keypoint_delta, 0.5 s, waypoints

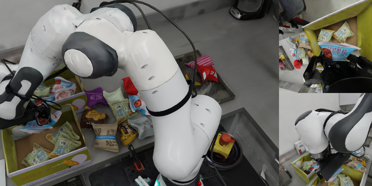R -404 925 619, 24 97 2, -96 24 -13, 79. Camera 1103, -1 76 65, 100 1 0

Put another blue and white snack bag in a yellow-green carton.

R442606507513494494497502501
